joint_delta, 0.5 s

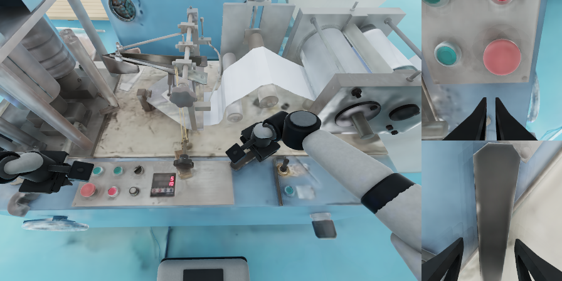R joints -46 32 -52 -71 -34 -7 -73, 522 -188 28, -1 -1 -100, 85 52 -1, 51. L joints -46 70 -60 -99 -12 17 -63, 422 352 70, 1 4 -100, -100 4 -1, 9. Camera 263 -38 561, 50 -1 -87, -2 -100 0

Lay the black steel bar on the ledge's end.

R500504503497500492508449 L541464610748374285486522
